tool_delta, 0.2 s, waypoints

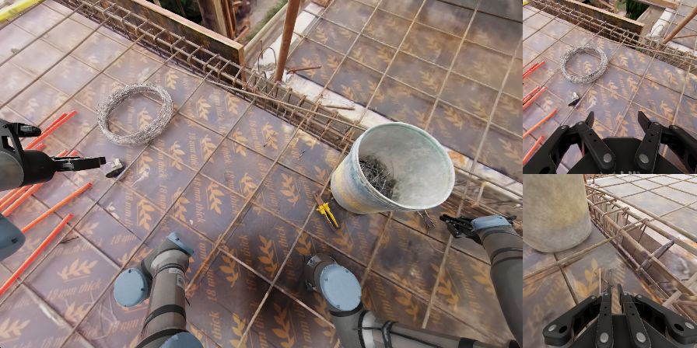R 779 818 49, -26 78 57, 91 -1 42, 16. L -508 461 192, 1 88 48, 100 0 -2, 87. Camera 886, -3 95 30, 100 3 0

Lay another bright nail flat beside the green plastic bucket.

R466488507498501504499 L500500500500500500501
